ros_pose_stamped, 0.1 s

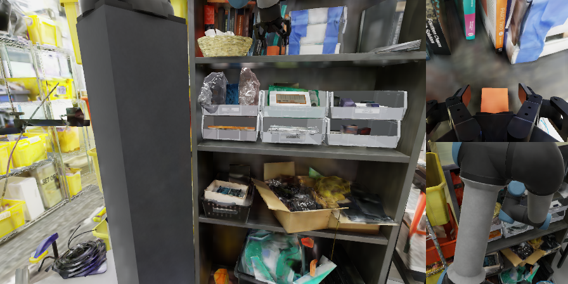R 633 72 49, 63 13 -77, 21 -98 1, 68. Camera -192 -392 -101, 69 67 -28, 70 -71 0
pose: {position: {x: 0.6326, y: 0.0718, z: 0.0486}, orientation: {x: -0.935, y: -0.102, z: -0.338, w: 0.033}}
gripper: {position: 0.0678}

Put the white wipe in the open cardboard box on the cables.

pose: {position: {x: 0.5829, y: 0.0761, z: 0.0905}, orientation: {x: -0.902, y: -0.242, z: -0.346, w: 0.089}}
gripper: {position: 0.0680}
